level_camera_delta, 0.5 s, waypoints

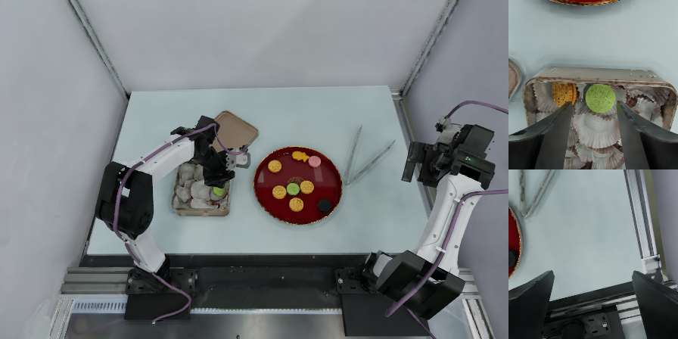R 427 738 397, 15 82 55, 96 0 -26, 85. L -132 879 486, 47 88 2, 3 1 -100, 48. Camera 967, -3 86 51, 100 3 0

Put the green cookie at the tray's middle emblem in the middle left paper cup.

R500500500 L666515497497430506508
